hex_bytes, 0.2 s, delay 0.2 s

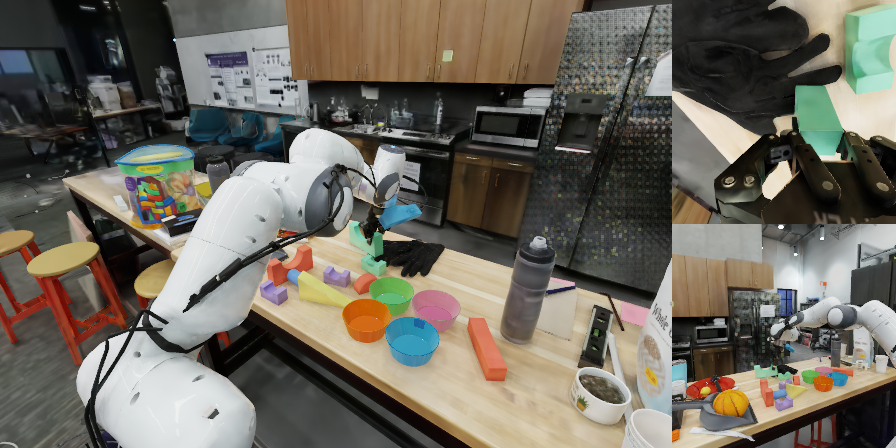R 105 547 981, -11 97 23, -86 2 -51, 36. Camera 611, -2 44 90, 100 4 0

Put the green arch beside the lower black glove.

8DB7BC7148517F496CFEE
